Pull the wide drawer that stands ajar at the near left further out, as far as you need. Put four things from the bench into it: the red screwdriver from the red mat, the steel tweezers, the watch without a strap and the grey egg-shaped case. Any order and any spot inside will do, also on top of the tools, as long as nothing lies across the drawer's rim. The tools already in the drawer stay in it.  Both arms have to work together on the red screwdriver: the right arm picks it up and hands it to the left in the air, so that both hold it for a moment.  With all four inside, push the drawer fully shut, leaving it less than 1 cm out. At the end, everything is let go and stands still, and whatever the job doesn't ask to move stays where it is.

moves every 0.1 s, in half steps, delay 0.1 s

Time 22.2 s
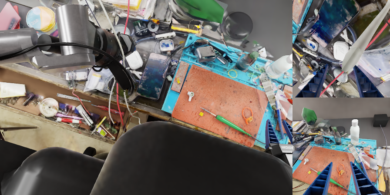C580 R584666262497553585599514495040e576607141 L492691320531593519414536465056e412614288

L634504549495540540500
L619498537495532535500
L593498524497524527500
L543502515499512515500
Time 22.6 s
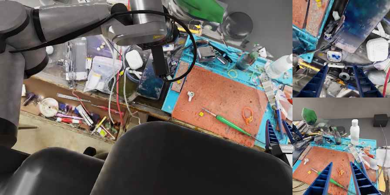C580 R584666262497553585599514495040e576607141 L513693326513599510402515485056e441615297

L515496505e525484504
L495500504e499488504
L498498505
L499498503
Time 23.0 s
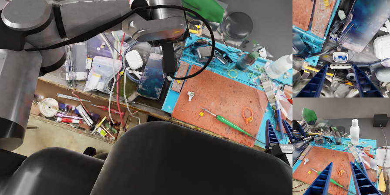C580 R584666262497553585599514495040e576607141 L517693327509599510401511488056e450613298

L499498503
L499498503
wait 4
L504528505
L505554509
L503560503
L503550501
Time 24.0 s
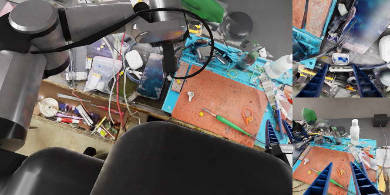C580 R584666262497553585599514495040e576607141 L517699329509599511401511488056e452615297

L504534499
L501524497
L502512499500500500460e505494502
L499506498500500500460e504490505
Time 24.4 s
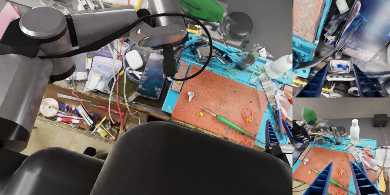C580 R584666262497553585599514495040e576607141 L518705329509599510401511488050e454617296

L499500503500500500460
L500500500500500500460
L502500499500500500460
hold
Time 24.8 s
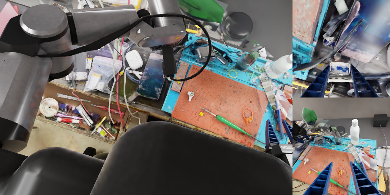C580 R584666262497553585599514495040e576607141 L518705329509599510401510488044e454616296

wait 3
L494476496
L488452491
L466440482496474489490
L445440470493448479490
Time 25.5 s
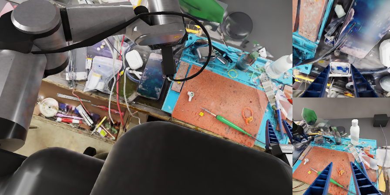C580 R584666262497553585599514495040e576607141 L516697327512599510403514479044e446614297

L414460460491434475490
L404474451491428474490
L399488447491424474490e355494460
L402492450490424472490e364490444
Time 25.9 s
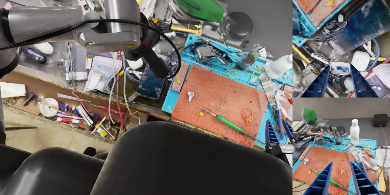C580 R584666262497553585599514495040e576607141 L500691319523596513427526437044e423612295

L395498450489428474490
L389502450486428479490
L382504446482432485490
L375506446480434490490
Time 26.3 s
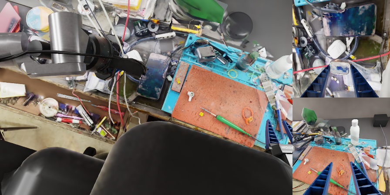C580 R584666262497553585599514495040e576607141 L479690310532593520477528407044e397607281

L371508448481436494490e420434416
L371510446481438494490e434418419
L370512444478436493490
L366512445478436493490
